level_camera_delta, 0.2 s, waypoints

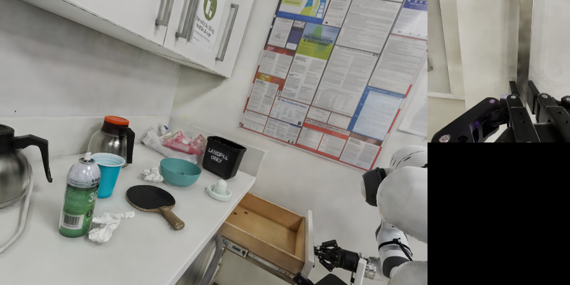R 591 525 858, -90 21 39, -19 -98 9, 15. Camera 407, 7 22 97, 96 -28 0

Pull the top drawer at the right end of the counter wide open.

R506500489500500500485
